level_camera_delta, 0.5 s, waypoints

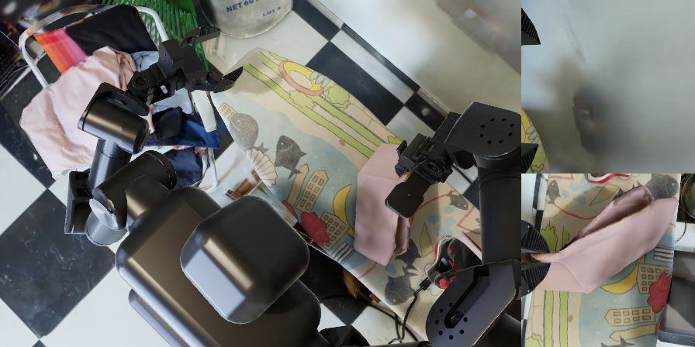R 301 987 168, 2 100 -3, -80 4 60, 9. L -54 1028 456, 83 24 50, 51 4 -86, 94. Camera 1221, 0 99 17, 100 0 0

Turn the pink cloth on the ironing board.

R492496508501505500491
